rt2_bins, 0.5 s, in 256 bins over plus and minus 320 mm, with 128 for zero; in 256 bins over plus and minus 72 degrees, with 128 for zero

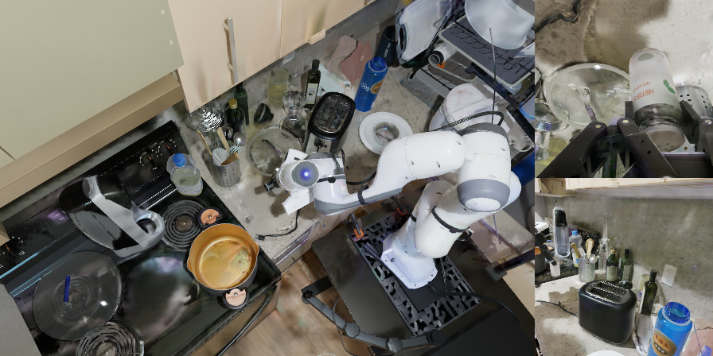R 388 346 161, 43 -3 -90, -2 100 -4, 45. Camera -120 665 1344, 40 -22 -89, -47 -88 1

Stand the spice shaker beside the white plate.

0 127 124 130 128 128 125 240
